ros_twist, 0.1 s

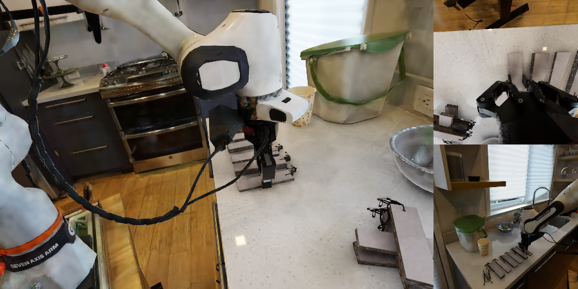R 493 -156 13, 0 0 -100, 44 90 0, 35. Camera 241 -516 369, 33 80 -49, 87 -46 -17

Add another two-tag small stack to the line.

twist: {linear: {x: 0.000, y: 0.000, z: 0.000}, angular: {x: 0.00, y: 0.00, z: 0.00}}
gripper: {position: 0.000}
